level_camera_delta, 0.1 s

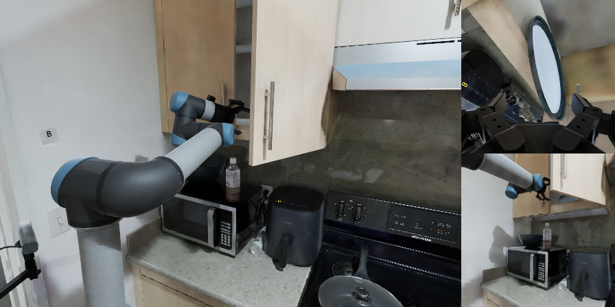R 55 123 1048, 84 30 45, 39 -91 -12, 85. Camera 806, 0 23 97, 100 0 0

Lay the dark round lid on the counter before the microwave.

R557523527474490486500
